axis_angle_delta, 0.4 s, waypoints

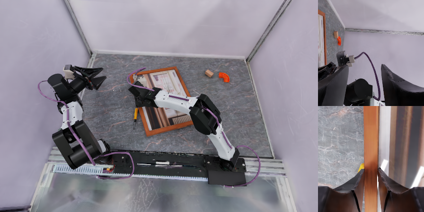R 308 165 72, 55 34 -76, 35 -92 -16, 20. L 331 327 289, 86 -50 -6, 7 0 100, 50. Camera -166 33 910, 48 2 -88, 6 -100 1

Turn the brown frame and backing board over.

right position: 0.8 3.1 8.0; rotation: 0.87 0.05 -0.49 13.6; gripper: 0.0
left position: 0.0 0.4 1.8; rotation: -0.13 -0.83 0.54 3.6; gripper: 4.9
